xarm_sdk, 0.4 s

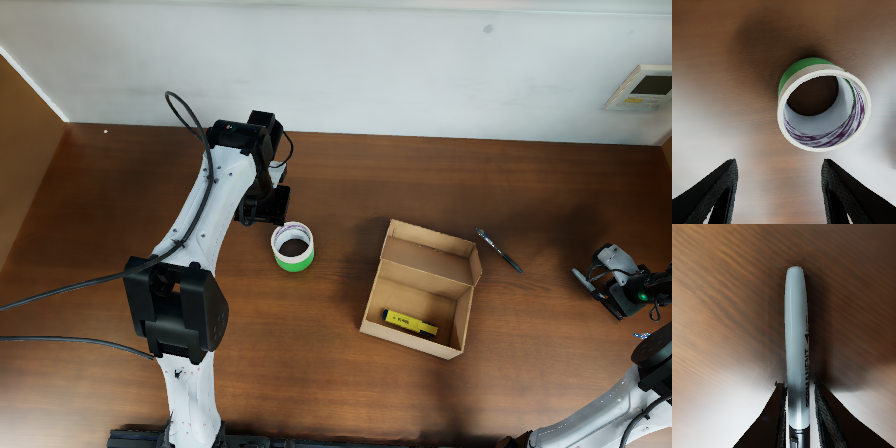R 343 -534 15, 21 14 -97, 56 -83 0, 18. L 418 185 150, -1 0 -100, -8 -100 0, 50. Camera 69 33 848, 45 2 -89, 5 -100 0
right.set_servo_cartesian([343.0, -534.0, 15.4, 179.9, -14.8, 33.8])
right.set_gripper_position(162)
left.set_servo_cartesian([417.5, 184.5, 149.9, -179.8, 0.4, -4.7])
left.set_gripper_position(446)

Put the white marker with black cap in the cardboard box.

right.set_servo_cartesian([340.9, -530.7, 11.2, 180.3, -14.5, 33.8])
right.set_gripper_position(43)
left.set_servo_cartesian([417.7, 184.5, 150.0, -179.8, 0.4, -4.7])
